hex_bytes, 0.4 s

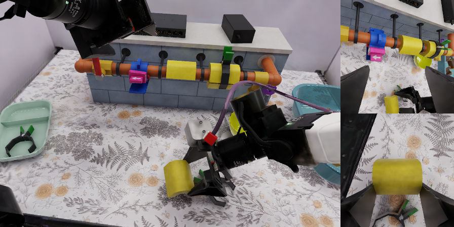R 56 440 265, -87 50 -8, -15 -11 98, 70. L -69 199 410, 29 48 83, 88 -48 -2, 92. Camera 519, 3 69 72, 100 -4 0

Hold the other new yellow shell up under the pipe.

8488FF7896D089D58BAF37C768E5DB6334CC3D7000
